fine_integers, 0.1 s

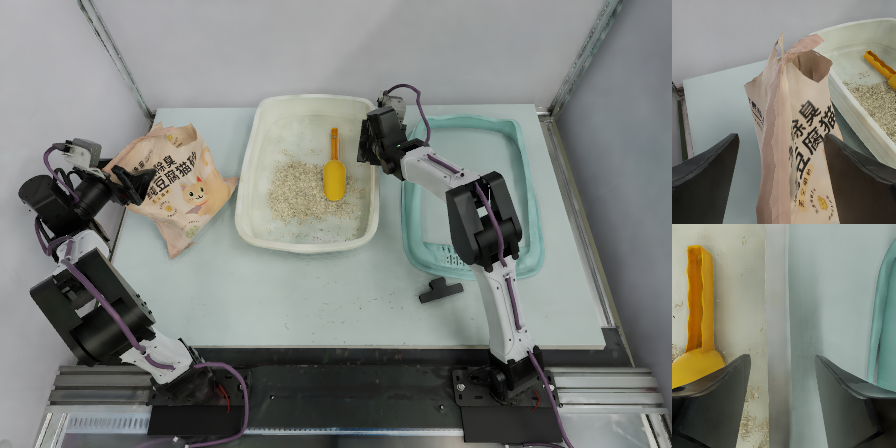R 559 -64 68, 78 11 -62, 0 -98 -17, 54. L 396 445 228, 92 -39 -4, -39 -92 0, 68. Camera -174 5 949, 51 3 -86, 1 -100 -3
55902,-6445,6824,-26897,1134,-12863,5359,39600,44491,22759,20425,-4130,19607,6839

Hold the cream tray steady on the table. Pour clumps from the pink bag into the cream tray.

55979,-6446,7281,-26810,1190,-12967,5296,39586,44475,22781,20422,-4135,19610,6862
